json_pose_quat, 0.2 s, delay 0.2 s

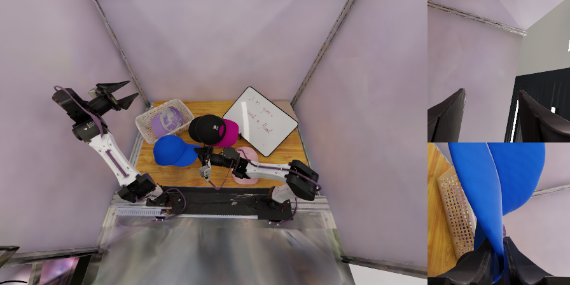R 192 113 250, 17 99 -3, 34 -2 94, 6. L 293 333 553, 83 -55 -1, 18 26 95, 45. Camera -175 4 953, 51 3 -86, 2 -100 -2
{"right": {"position": [0.192, 0.113, 0.250], "rotation": [0.061, -0.181, -0.696, -0.692], "gripper": 0.006}, "left": {"position": [0.293, 0.333, 0.553], "rotation": [0.667, 0.563, 0.431, 0.228], "gripper": 0.045}}

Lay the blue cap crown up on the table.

{"right": {"position": [0.183, 0.120, 0.209], "rotation": [-0.001, -0.091, -0.774, -0.626], "gripper": 0.000}, "left": {"rotation": [0.667, 0.563, 0.432, 0.227]}}
